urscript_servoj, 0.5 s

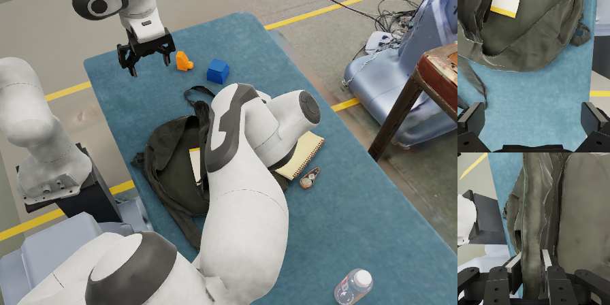R joints 111 -41 -90 -132 -4 121 -83, 393 -1 222, -41 50 -77, 78 -24 -57, 14. L joints 1 -40 0 -155 0 113 45, 326 254 297, -1 -1 -100, -100 -1 1, 85. Camera 172 -516 1048, 25 48 -84, 89 -45 0
servoj([1.9369, -0.7225, -1.5631, -2.3118, -0.0616, 2.1074, -1.4558]) # right
rq_move(214) # right
servoj([0.0146, -0.7063, 0.0079, -2.6971, -0.0059, 1.9762, 0.7940]) # left
rq_move(0) # left

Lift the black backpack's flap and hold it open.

servoj([1.9536, -0.7152, -1.5803, -2.2978, -0.0577, 2.0993, -1.4431]) # right
rq_move(254) # right
